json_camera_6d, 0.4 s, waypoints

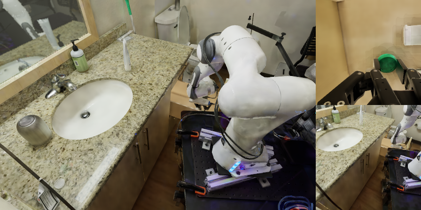R 344 47 1324, 18 76 62, -83 -22 52, 31. Camera 608, 0 -68 -73
{"arm": {"position": [0.344, 0.047, 1.324], "rotation": [-0.531, 0.608, -0.590, -0.827, -0.220, 0.517], "gripper": 0.031}}

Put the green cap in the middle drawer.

{"arm": {"position": [0.345, 0.045, 1.331], "rotation": [-0.538, 0.616, -0.575, -0.823, -0.237, 0.517], "gripper": 0.053}}
